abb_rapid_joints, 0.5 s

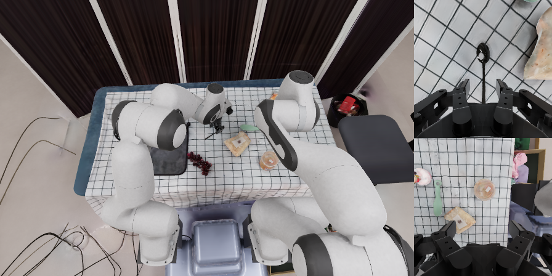R joints 1 -41 -1 -153 0 112 44, 327 -248 301, -1 1 -100, -100 -2 1, 85. L joints -12 26 -15 -122 12 147 -26, 506 -16 54, 0 -1 -100, -81 -58 1, 44. Camera -141 20 1128, 48 0 -88, -1 -100 -1
T_ROB_R: MoveAbsJ [1.1,-40.9,-0.9,-153.5,0.3,112.0,44.0], vmax, fine, tool0;
T_ROB_R: g_MoveTo 85.0;
T_ROB_L: MoveAbsJ [-12.2,25.9,-15.0,-122.4,11.5,146.9,-26.1], vmax, fine, tool0;
T_ROB_L: g_MoveTo 43.9;

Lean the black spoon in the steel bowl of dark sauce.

T_ROB_L: MoveAbsJ [-12.8,26.3,-14.6,-122.5,12.1,147.5,-27.1], vmax, fine, tool0;
T_ROB_L: g_MoveTo 44.2;
